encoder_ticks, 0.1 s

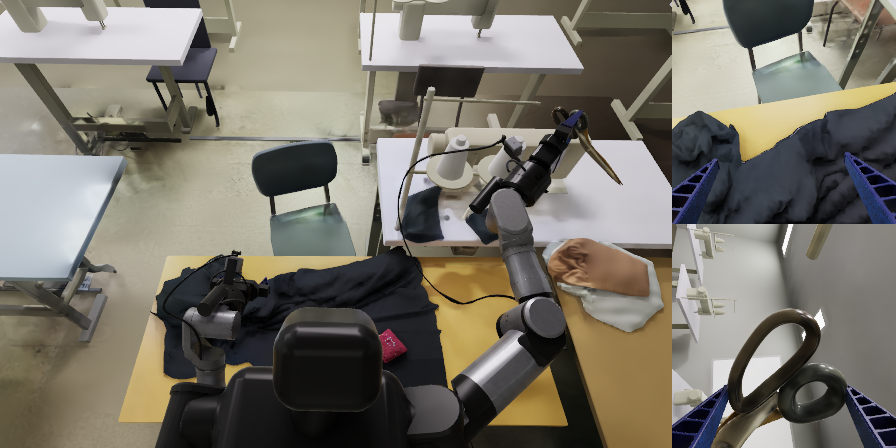R joints -75 -72 49 -62 19 50 -92, 642 -604 671, 75 -61 28, -14 27 95, 91. L joints -7 8 8 -136 14 84 93, 436 233 244, 79 -9 -61, -12 -99 0, 103. Camera -83 -34 1297, 56 0 -83, 1 -100 1
1191,1231,2608,1347,2262,2619,1005,91,1964,2144,2142,496,2208,3006,3102,103

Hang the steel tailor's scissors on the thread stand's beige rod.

1136,1268,2643,1436,2295,2582,935,50,1964,2144,2142,496,2208,3006,3102,103
